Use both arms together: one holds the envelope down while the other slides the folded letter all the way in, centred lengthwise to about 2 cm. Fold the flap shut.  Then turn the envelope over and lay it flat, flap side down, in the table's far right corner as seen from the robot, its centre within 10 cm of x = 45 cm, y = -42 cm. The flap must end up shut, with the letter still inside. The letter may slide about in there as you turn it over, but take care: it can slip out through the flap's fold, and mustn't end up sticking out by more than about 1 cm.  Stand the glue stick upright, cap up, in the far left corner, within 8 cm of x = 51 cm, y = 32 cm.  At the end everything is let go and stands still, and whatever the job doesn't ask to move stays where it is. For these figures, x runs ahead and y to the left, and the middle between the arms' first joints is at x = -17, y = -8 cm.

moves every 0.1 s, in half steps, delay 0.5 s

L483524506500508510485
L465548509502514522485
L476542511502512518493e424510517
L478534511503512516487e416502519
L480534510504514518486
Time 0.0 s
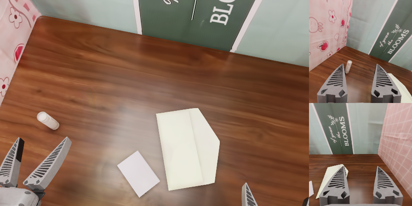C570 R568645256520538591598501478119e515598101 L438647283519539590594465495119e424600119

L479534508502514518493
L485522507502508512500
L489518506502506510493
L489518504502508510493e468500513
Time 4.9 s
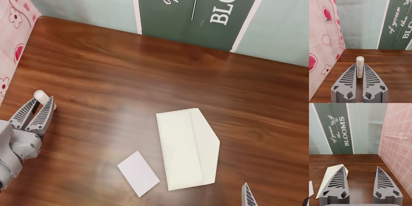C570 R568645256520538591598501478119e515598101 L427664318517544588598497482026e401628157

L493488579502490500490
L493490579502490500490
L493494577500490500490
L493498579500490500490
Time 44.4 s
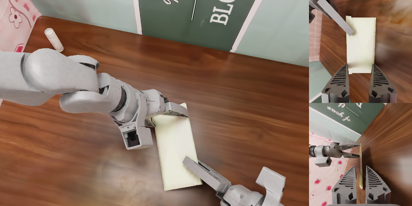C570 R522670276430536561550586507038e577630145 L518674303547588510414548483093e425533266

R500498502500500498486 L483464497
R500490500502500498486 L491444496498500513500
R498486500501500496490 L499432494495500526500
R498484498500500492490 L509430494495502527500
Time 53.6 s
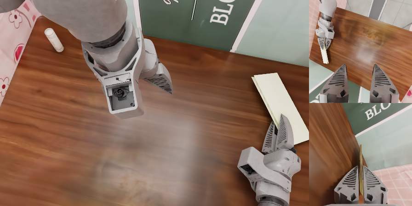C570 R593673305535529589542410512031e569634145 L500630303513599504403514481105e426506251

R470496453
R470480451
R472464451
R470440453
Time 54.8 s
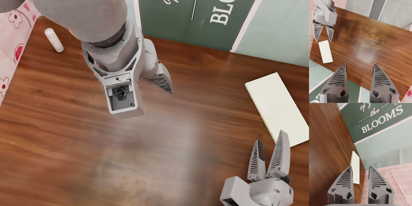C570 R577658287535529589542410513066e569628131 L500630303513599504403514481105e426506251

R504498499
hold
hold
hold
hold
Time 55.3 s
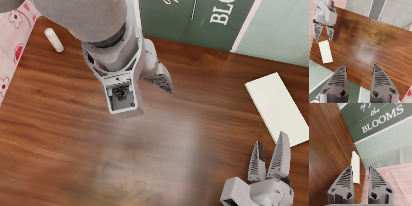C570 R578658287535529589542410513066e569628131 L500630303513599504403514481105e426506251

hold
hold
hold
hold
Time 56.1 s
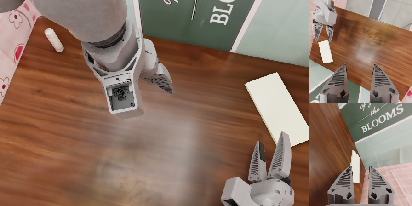C570 R578658287535529589542410513066e569628131 L500630303513599504403514481105e426506251

hold
hold
hold
hold
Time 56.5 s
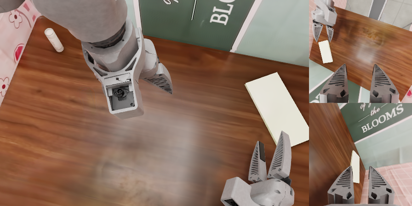C570 R578658287535529589542410513066e569628131 L500630303513599504403514481105e426506251

done
